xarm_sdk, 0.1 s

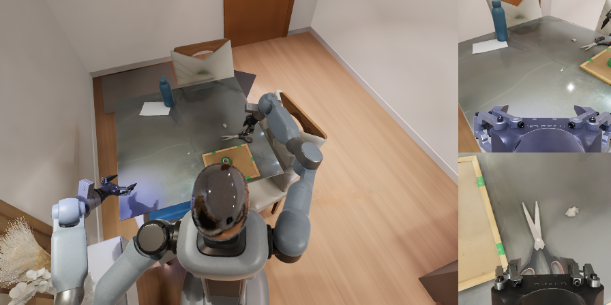R 702 -77 78, 15 35 -92, 99 3 17, 62. L 298 459 202, 75 -28 -60, -36 -93 -2, 103. Camera -192 -31 1198, 55 3 -83, 4 -100 0
right.set_servo_cartesian([701.8, -77.2, 78.4, 169.8, -20.1, 95.1])
right.set_gripper_position(514)
left.set_servo_cartesian([297.6, 459.5, 202.2, -178.5, -52.9, -22.1])
left.set_gripper_position(850)

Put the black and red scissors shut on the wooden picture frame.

right.set_servo_cartesian([702.0, -77.0, 76.6, 169.9, -19.9, 95.2])
right.set_gripper_position(509)
